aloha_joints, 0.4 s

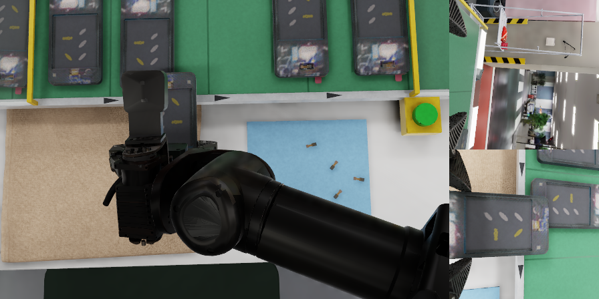R joints -69 -43 90 -109 -132 17 -72, 440 -99 73, 33 1 -94, 1 -100 -1, 86. L joints 21 19 8 -112 25 -2 5, 497 362 165, 100 9 -4, 9 -99 8, 95. Camera 341 -201 840, 12 2 -99, -2 -100 -3
[0.373, 0.338, 0.132, -1.949, 0.428, -0.043, 0.093, 1.00, -1.209, -0.750, 1.568, -1.907, -2.296, 0.290, -1.256, 0.91]

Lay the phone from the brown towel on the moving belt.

[0.373, 0.338, 0.132, -1.949, 0.428, -0.043, 0.093, 1.00, -1.272, -0.734, 1.561, -1.726, -2.312, 0.419, -1.155, 0.74]
